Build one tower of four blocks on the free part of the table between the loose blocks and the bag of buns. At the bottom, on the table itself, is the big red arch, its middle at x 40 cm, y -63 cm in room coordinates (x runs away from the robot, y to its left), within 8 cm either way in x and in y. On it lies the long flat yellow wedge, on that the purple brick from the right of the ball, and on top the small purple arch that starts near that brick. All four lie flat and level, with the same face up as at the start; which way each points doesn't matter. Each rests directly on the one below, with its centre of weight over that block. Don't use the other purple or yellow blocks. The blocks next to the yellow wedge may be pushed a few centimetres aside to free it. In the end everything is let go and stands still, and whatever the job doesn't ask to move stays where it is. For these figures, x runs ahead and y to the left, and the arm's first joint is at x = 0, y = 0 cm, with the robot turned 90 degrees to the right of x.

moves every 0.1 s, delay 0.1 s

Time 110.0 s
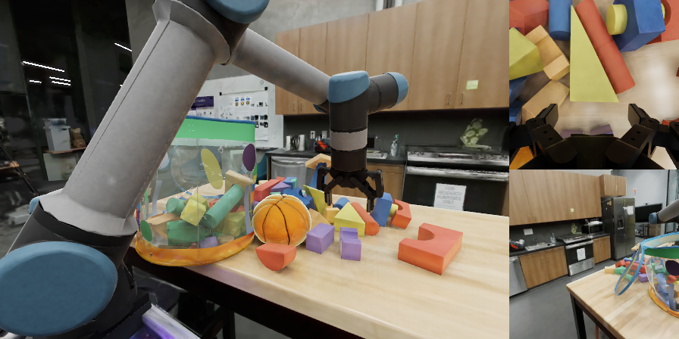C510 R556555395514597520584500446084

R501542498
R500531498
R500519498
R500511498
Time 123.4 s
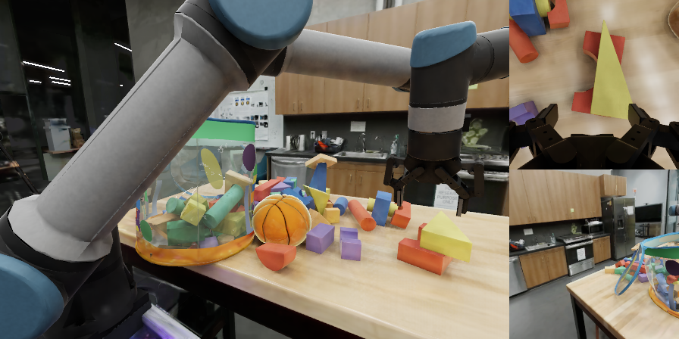C510 R581544364516597517578498438085

R463511524493460500500
R459512525493455500500
R455513526493451500500
R451513525493449501500
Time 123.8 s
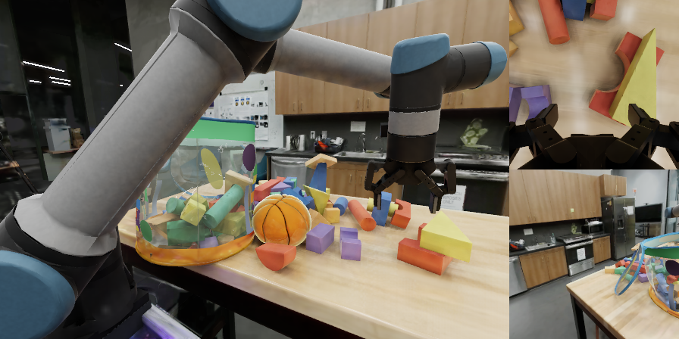C510 R573547369511598516594495466085

R448514524493447501500
R447514523494446501500
R446513521495446501500
R446513518496447502500
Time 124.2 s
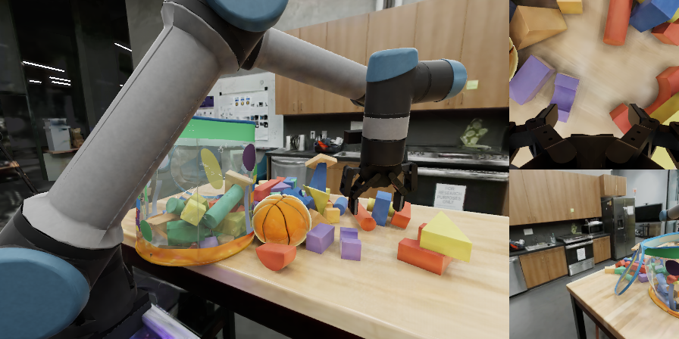C510 R561550376504599513599495509085

R448512515496449502500
R450511512497452502500
R454510510497456502500
R458509508498461502500
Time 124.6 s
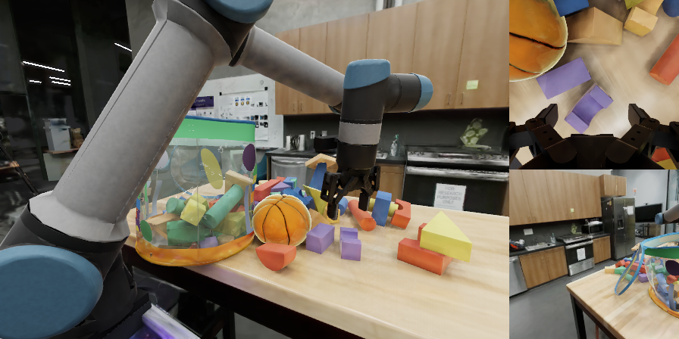C510 R548553380497599510587497550085

R464508506498467502500
R470506504499473502500
R478505502499480501500
R486503501500487501500
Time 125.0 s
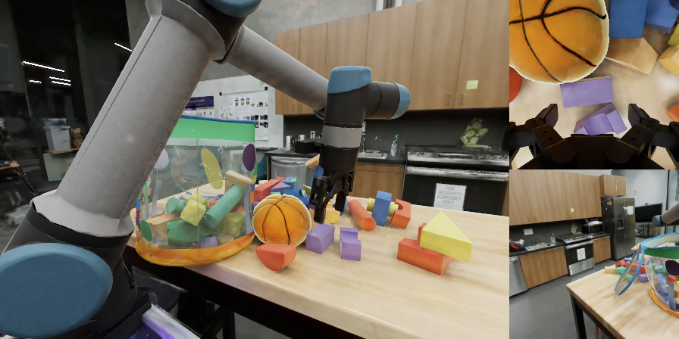C510 R540554381493599507569500572085

R492502500500493500500
R495501500500496500500
R497501500
hold
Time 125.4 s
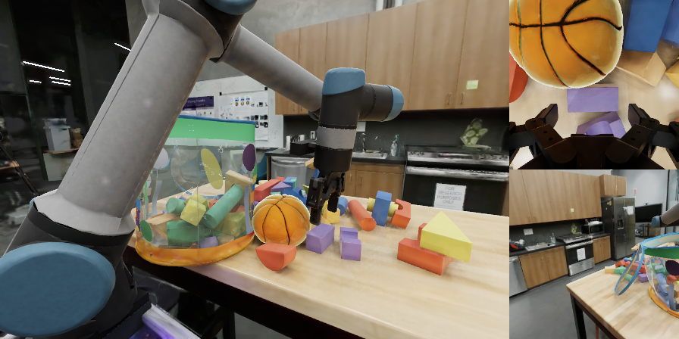C510 R537555382492599507563500578085

hold
hold
hold
hold
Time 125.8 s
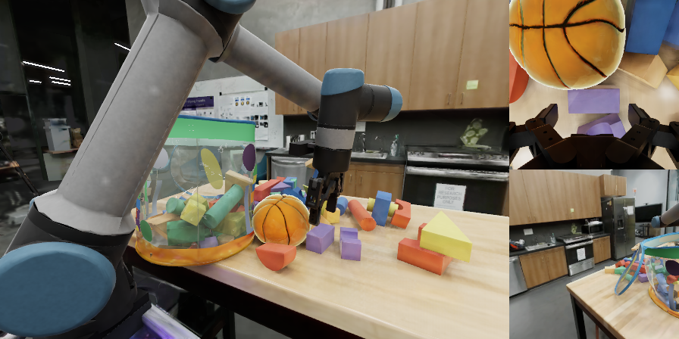C510 R537555382492599506562500579085

hold
R501513501
R499537502500499500500
R498550502
R498545502
R498533501
R499520501
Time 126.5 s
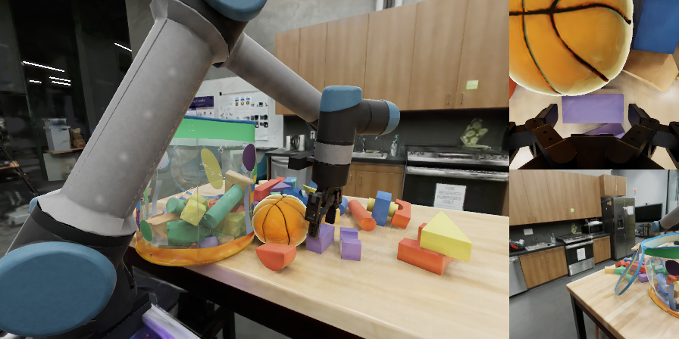C510 R536564382492599507561499579085

R499511500
R499507500
R499504500
hold
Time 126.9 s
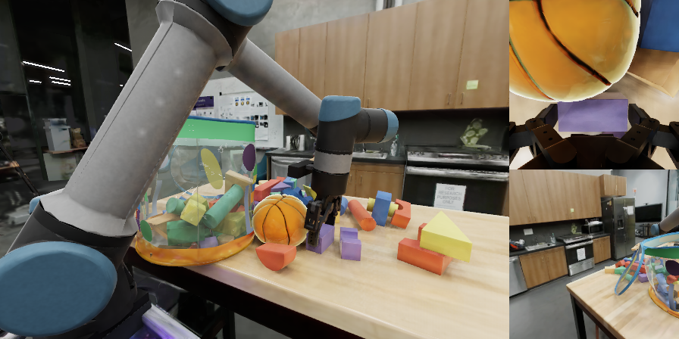C510 R536567382492599506561500579085

hold
hold
hold
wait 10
R501499500500500500460
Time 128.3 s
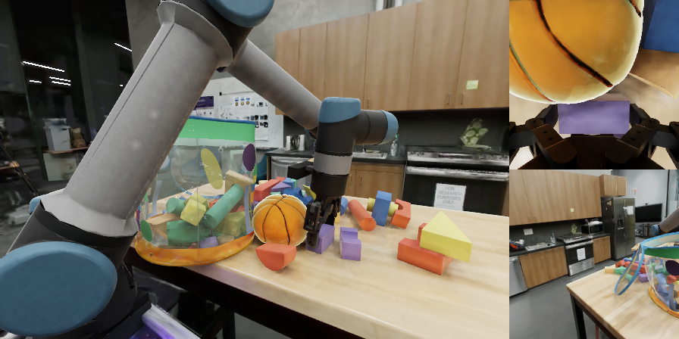C510 R536568382492599506561500579085

R501499500500500500460
R501499500500500500460
hold
R501499500500500500460
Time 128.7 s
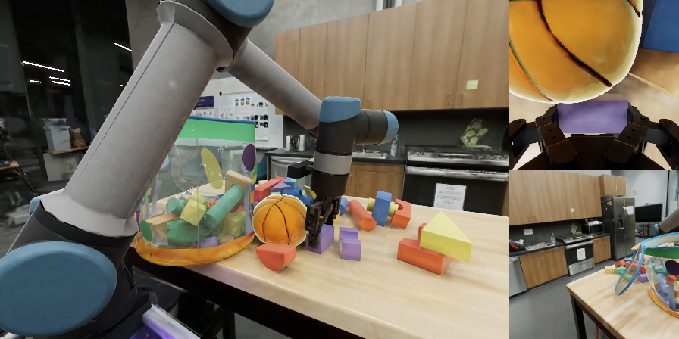C510 R536568382492599506561500579069

R501499500500500500460
R500499500500500500460
R500499500500500500460
R500499500
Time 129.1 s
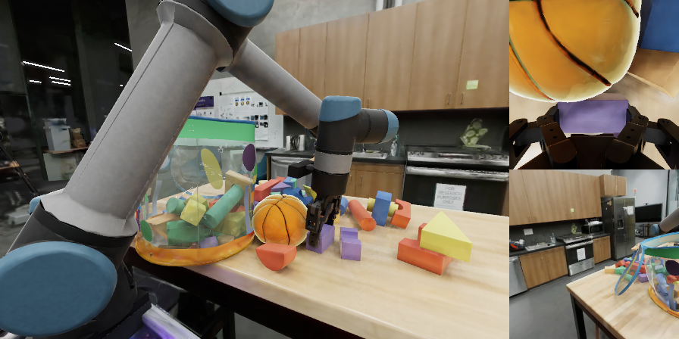C510 R536567382492599506561500579068

R500498500
R500486500
R501475499
R506457497
R511443495
R523436491
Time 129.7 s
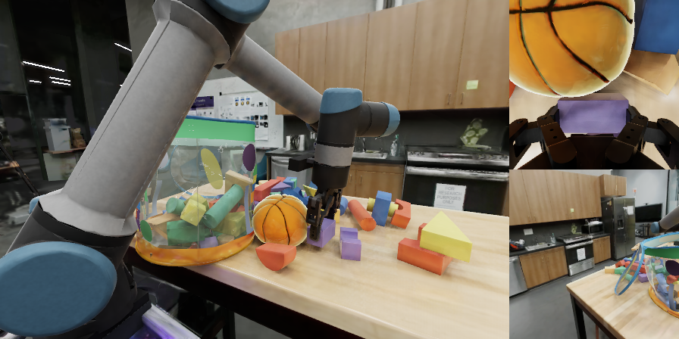C510 R537562382492599506561500579068

R533433488
R534442488
R532452489
R522469492
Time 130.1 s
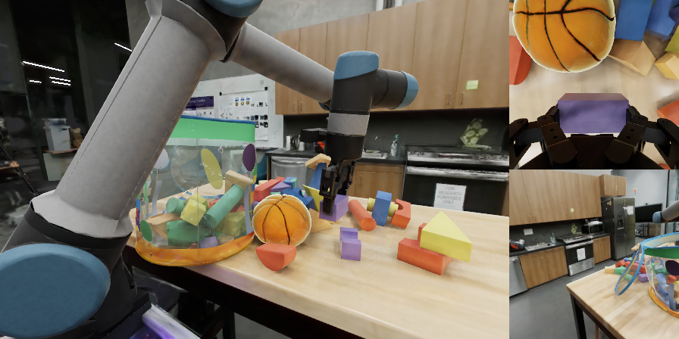C510 R543547380492599506561500579068

R514482494
R508491497
R504497498
hold
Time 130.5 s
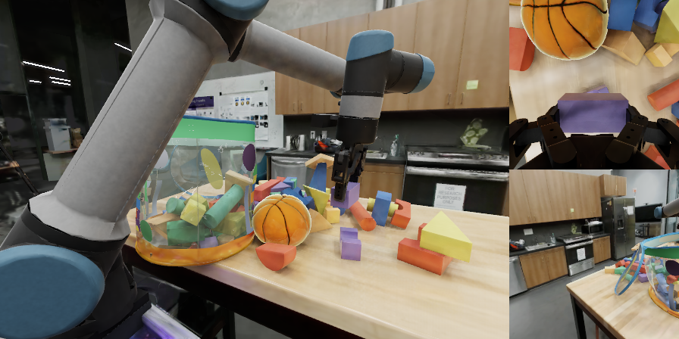C510 R548540378492599506561500579068

hold
R500502500
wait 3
R503500500500502500490
R513500500500507500490
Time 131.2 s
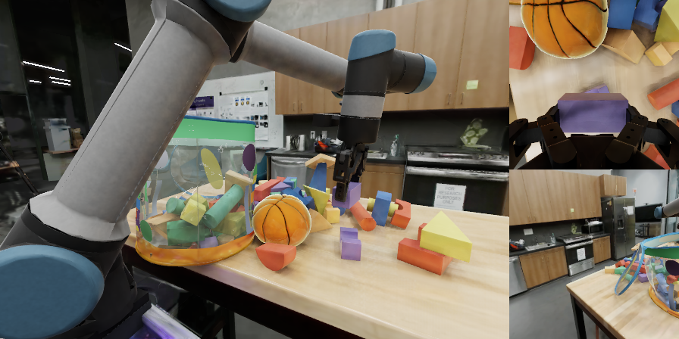C510 R548540378492599506561500579068

R528499498500515500490
R545499496500525500490
R561500492499535499460
R572502488499543499460
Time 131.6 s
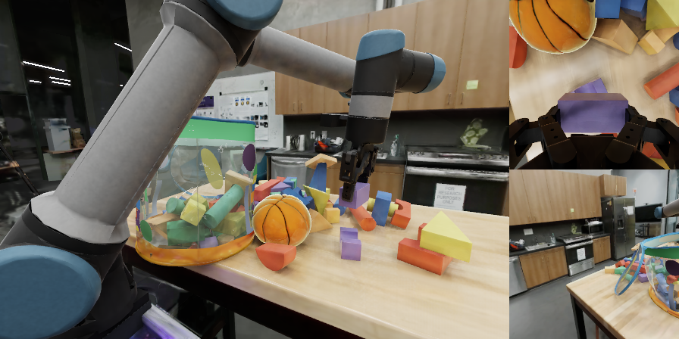C510 R554540378492599507569500572066

R578505482500548499460
R579508476500552500490
R575510471500552500490
R568512468501551500490
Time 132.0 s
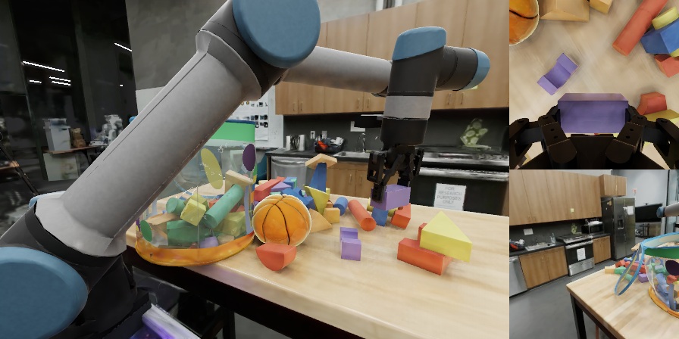C510 R572541374496600508591500541066

R558513468501546500490
R546513471501539500490
R532510477501530500490
R520507485501520500490
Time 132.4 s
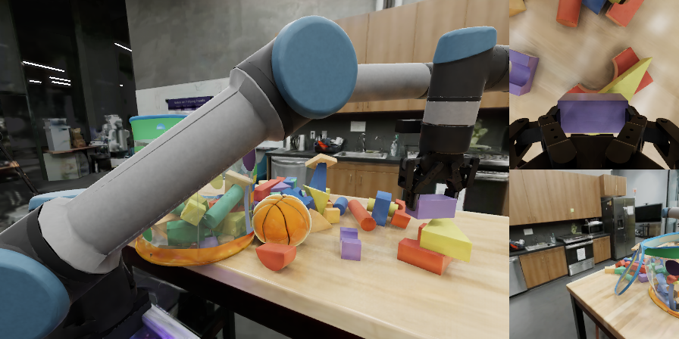C510 R587545367500600510600500504066

R511504491501512500490
R505502496500506500490
R503500498
hold
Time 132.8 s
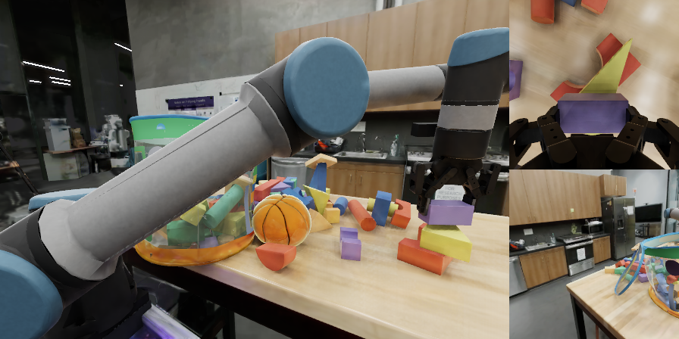C510 R590546364501600510600500491067

hold
hold
hold
R499504500
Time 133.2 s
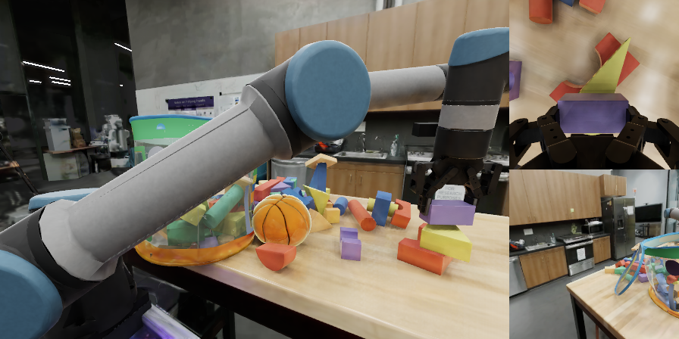C510 R591546364501600510599500490068

R499510500
R499514500
R499512500
R499508500
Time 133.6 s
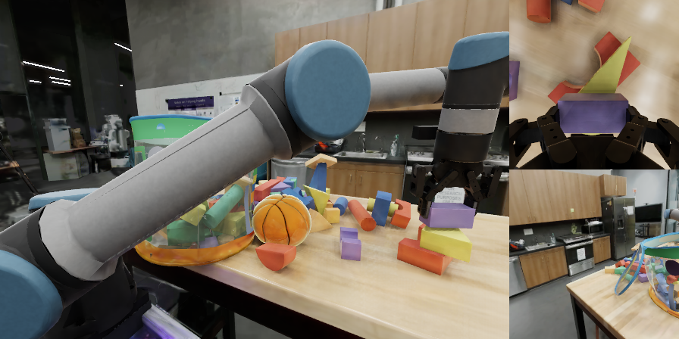C510 R591548364501600510599500490068

R498504500
R498501500
hold
hold
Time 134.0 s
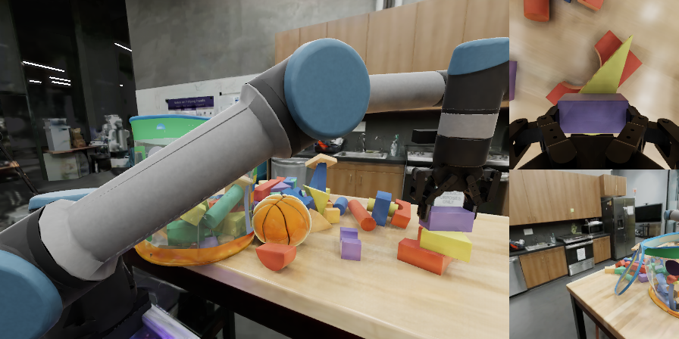C510 R591549364501600510599500490068

hold
hold
hold
hold
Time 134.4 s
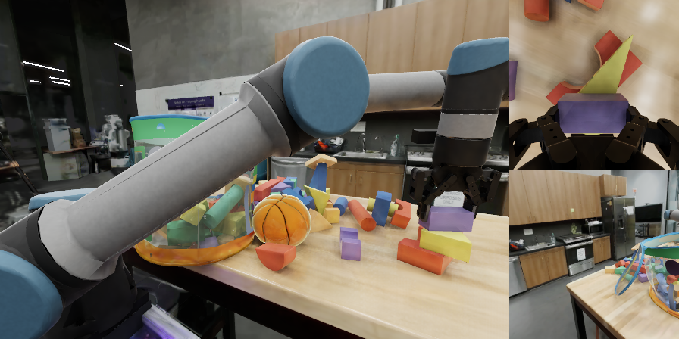C510 R591549364501600510599500490068

hold
R500500501500499500517
R500500501500499500517
R500501501500499500517
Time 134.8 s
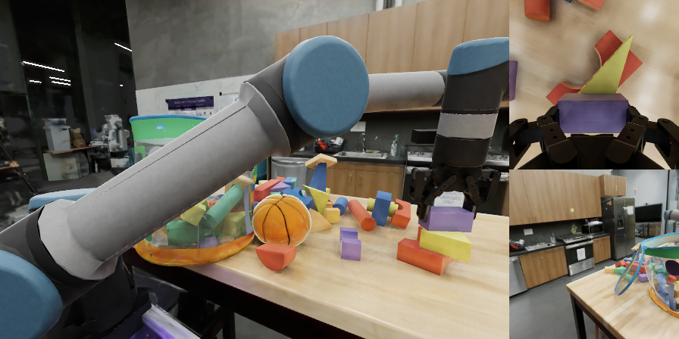C510 R590549364501600510599500490068

R500501501500499500517
R500491501500500500513
R500481500
R491464502500500500485
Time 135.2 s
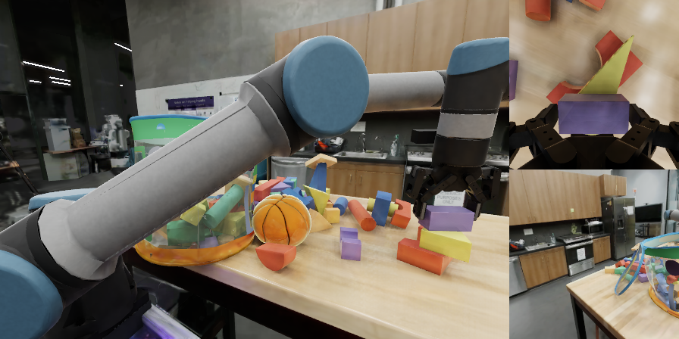C510 R590549364501600510600500491085

R483451504500500500485
R472444506500500500485
R465440508
R465448508
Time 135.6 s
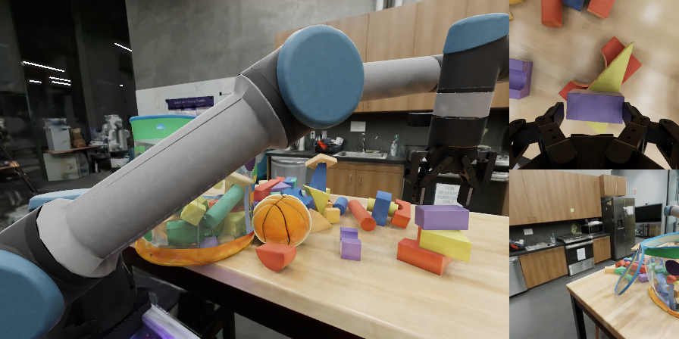C510 R587539365501600510600500491070

R468456507
R477470505
R486481503
R492489501
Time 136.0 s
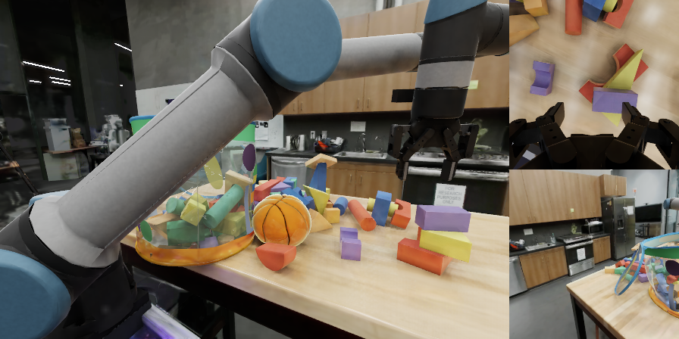C510 R579528366501600510600500491070

R496494500
R498497500
R499498500
hold
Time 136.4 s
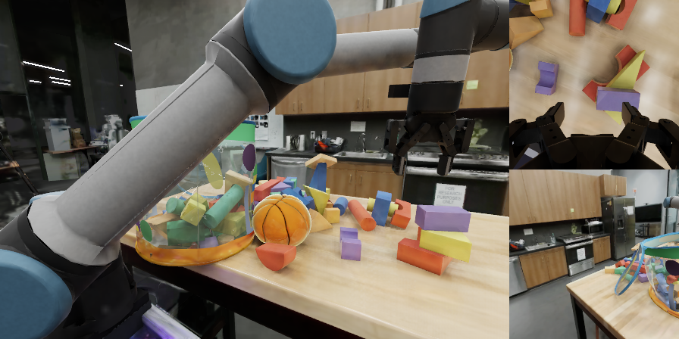C510 R578527366501600510600500491070

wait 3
R499502501
R497506503501501500500
R492513506502503499500
R486521510503505499500
R478529513504506499500
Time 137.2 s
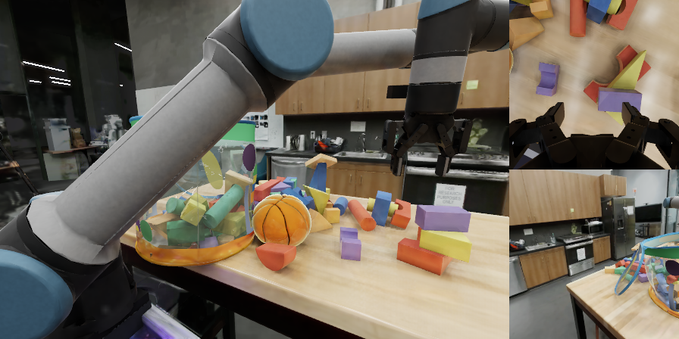C510 R577528367501599510599500490070

R470537515505507499500
R461543515505508499500
R453547514506509499500
R447549511506509499500
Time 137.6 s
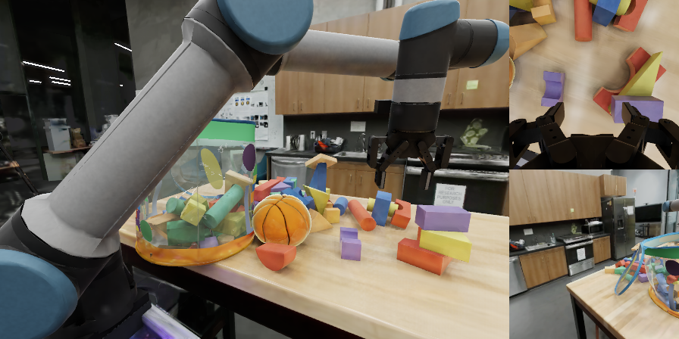C510 R571536370502599513599500484070

R444548509506509499500
R445544506505508499500
R450537504504506499500
R461528502503505499500
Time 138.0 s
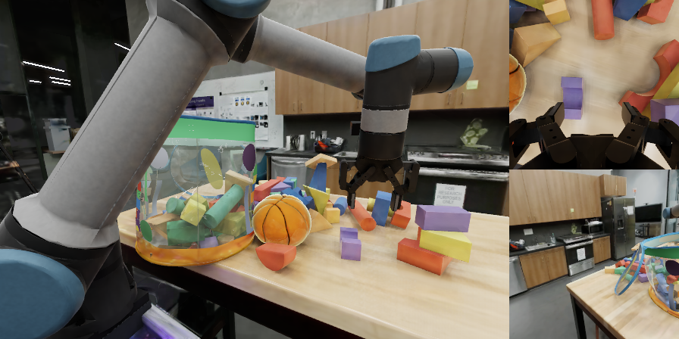C510 R558547373504598518597500476070

R474519501502503500500
R485511501
R493506501
R497503501
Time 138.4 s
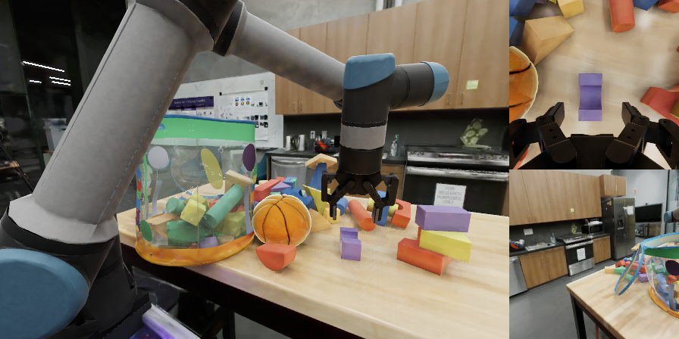C510 R550552373505598519596500473070

R499502501
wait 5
R500515500
R499543500
R498557500
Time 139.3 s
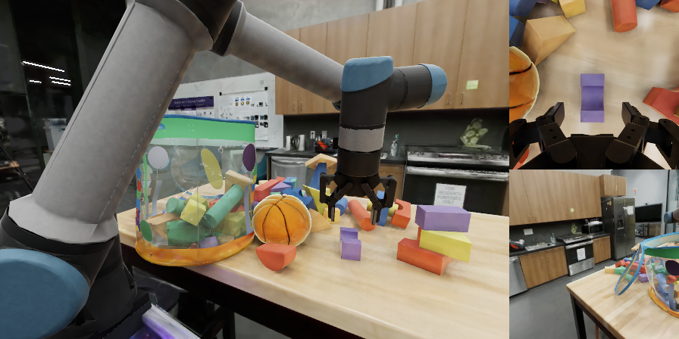C510 R550553373505598520596500473070

R498552500
R498538500
R498523499
R499512499
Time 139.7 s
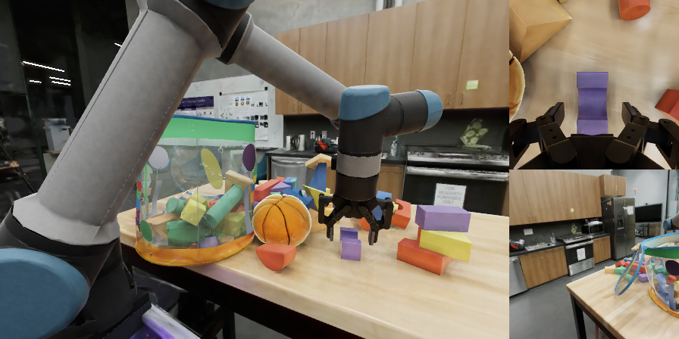C510 R550565373506598520596500473070

R499507499
R499504500
R500501500
hold
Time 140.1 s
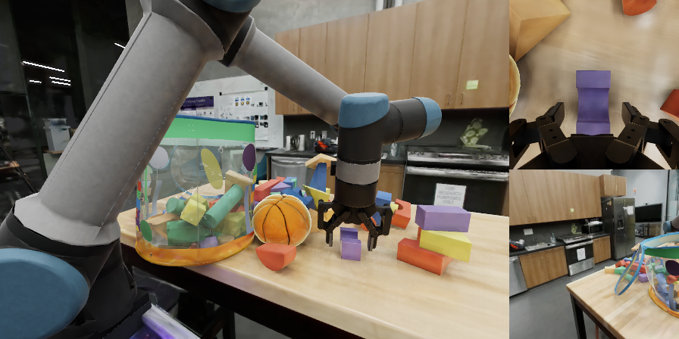C510 R549567373505598520596500473070

hold
R500498500
R501498500
R501498500
R501498500
R501498500
R502498500
R502498500
R502498500
R501499500
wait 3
R500500500500500499460
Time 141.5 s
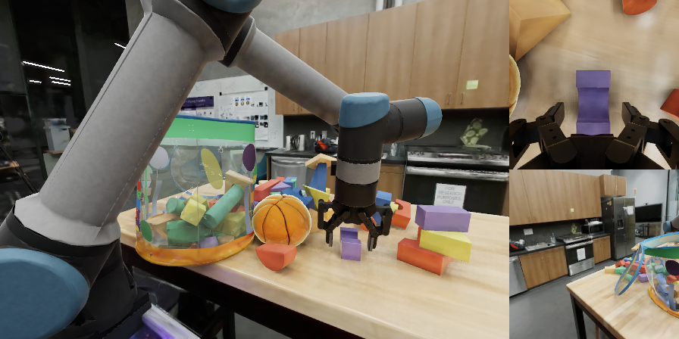C510 R549567373505598520596500473070

R500500500500500500460
R500500500500500500460
R499500500
R499500500500500500460
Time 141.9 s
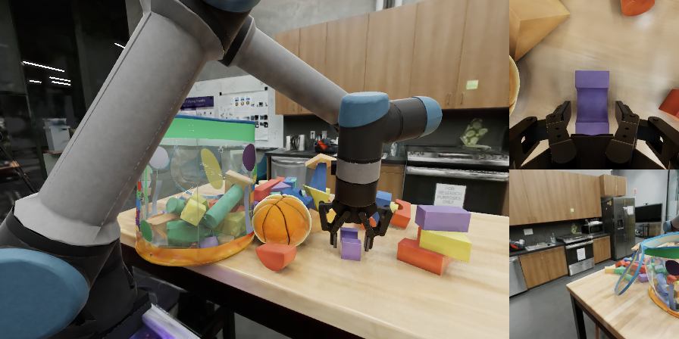C510 R550567373506598520596500473046

R499500500500500500461
R499499500500500500468
R499499500500500500470
R499499500500500500470
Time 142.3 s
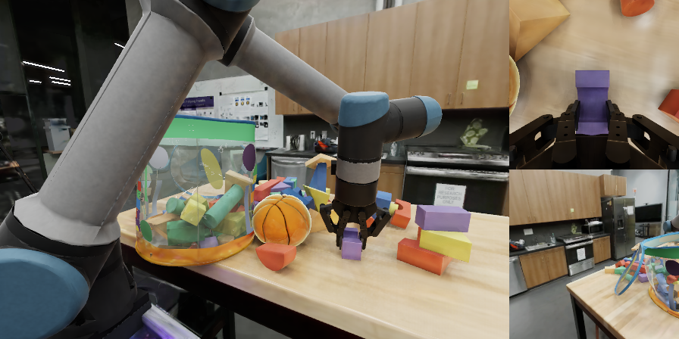C510 R550567373506598520596500473029

R499498500500500500471
R499490500
R499481500
R499468500
R501456500
R514448496
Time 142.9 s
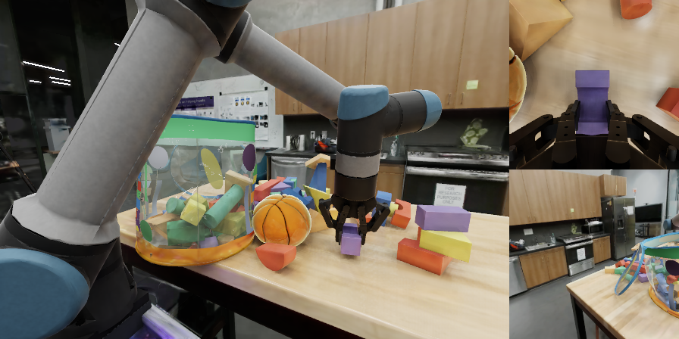C510 R549563373505598520596500473029

R526442493
R537440489
R544438487
R545442487
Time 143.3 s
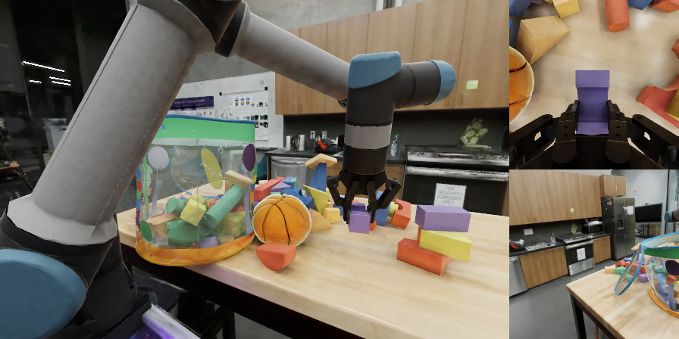C510 R554550372506598520596500473030

R544445487
R538455489
R531463490
R522476493
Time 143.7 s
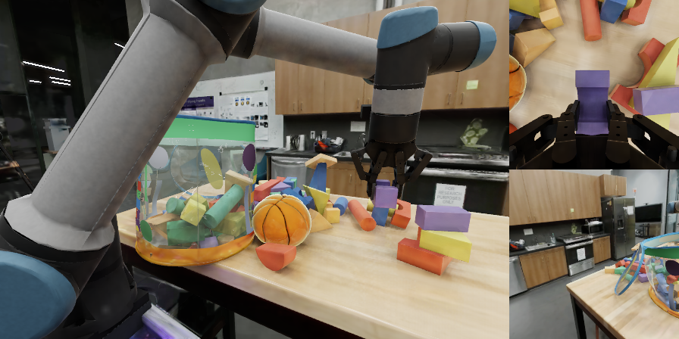C510 R564536369506598520596500473030

R514486496
R508493498
R505497499
R504499500
